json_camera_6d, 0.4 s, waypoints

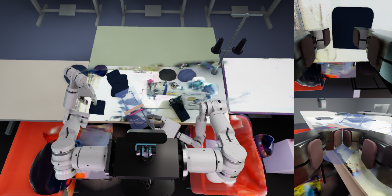R -5 161 1462, -83 -42 37, 55 -74 38, 17. L -466 42 1460, 1 45 89, 100 5 -4, 64. Camera 1393, -1 -46 -89
{"right": {"position": [-0.005, 0.161, 1.462], "rotation": [-0.113, -0.519, -0.847, 0.546, -0.745, 0.384], "gripper": 0.017}, "left": {"position": [-0.466, 0.042, 1.460], "rotation": [0.064, -0.889, 0.453, 0.998, 0.053, -0.036], "gripper": 0.064}}

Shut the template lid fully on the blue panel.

{"right": {"position": [-0.005, 0.162, 1.462], "rotation": [-0.114, -0.518, -0.847, 0.546, -0.746, 0.383], "gripper": 0.017}, "left": {"position": [-0.466, 0.042, 1.460], "rotation": [0.064, -0.889, 0.453, 0.998, 0.053, -0.036], "gripper": 0.059}}
